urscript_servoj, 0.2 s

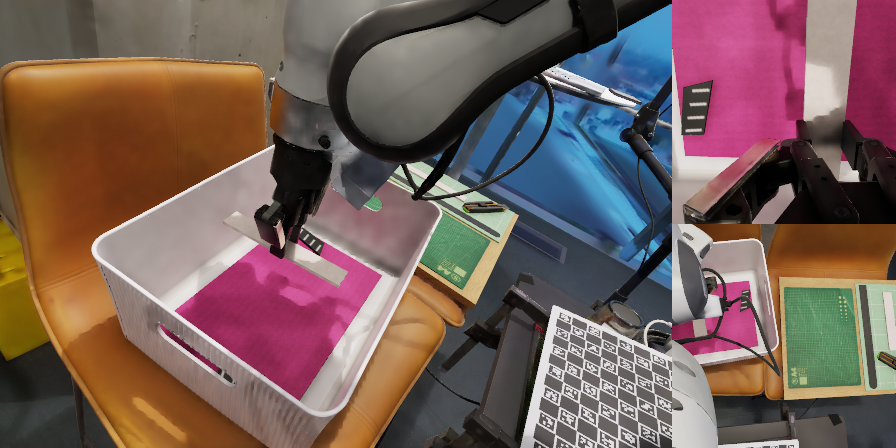R joints 9 43 3 -96 -7 139 6, 658 133 109, -2 -3 -100, -18 98 -3, 30. Camera 455 442 440, 33 -73 -60, -77 -57 27
servoj([0.1521, 0.7588, 0.0545, -1.6762, -0.1297, 2.4176, 0.1030])
rq_move(165)

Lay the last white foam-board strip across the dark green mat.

servoj([0.1464, 0.7527, 0.0590, -1.6804, -0.1270, 2.4141, 0.0903])
rq_move(255)
